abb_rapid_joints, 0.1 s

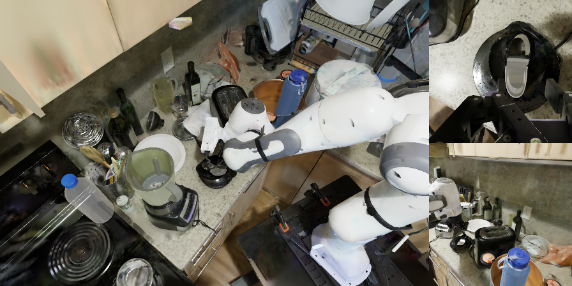R joints -10 -4 37 -148 23 157 132, 443 221 130, 16 21 -96, 80 -61 0, 50. Camera 7 495 1032, 48 -27 -84, -50 -87 0
MoveAbsJ [-10.5,-4.0,36.8,-148.5,22.9,157.3,132.2], vmax, fine, tool0;
g_MoveTo 50.2;

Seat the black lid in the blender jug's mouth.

MoveAbsJ [-11.1,-1.8,37.0,-147.1,20.5,158.7,136.2], vmax, fine, tool0;
g_MoveTo 50.0;
